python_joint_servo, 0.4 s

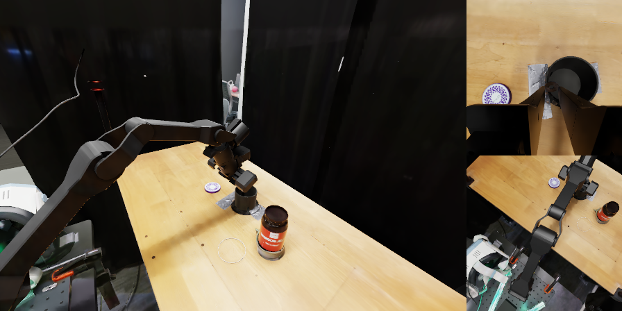R joints 13 139 124 -47 -1 4, 569 136 93, 46 12 -88, 17 -98 -5, 16. Camera 248 -321 485, 49 74 -46, 85 -53 4
arm.servo_j([0.230, 2.434, 2.168, -0.813, -0.013, 0.076])
arm.gripper.move(0.016)

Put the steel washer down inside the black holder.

arm.servo_j([0.181, 2.480, 2.254, -0.797, 0.009, 0.004])
arm.gripper.move(0.013)
